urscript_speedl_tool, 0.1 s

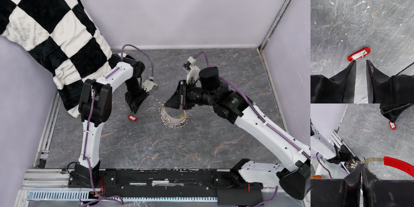R 27 679 384, -82 44 37, 57 68 45, 2. L -126 921 486, 19 94 -28, 59 -33 -74, 15. Camera 963, -3 87 49, 100 3 0

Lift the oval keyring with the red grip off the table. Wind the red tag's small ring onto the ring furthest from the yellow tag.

speedl(in_tool([0.000, 0.000, 0.000, 0.00, 0.00, 0.00]), a=5) # right
rq_move(255) # right
speedl(in_tool([0.000, 0.000, 0.000, 0.00, 0.00, 0.00]), a=5) # left
rq_move(215) # left
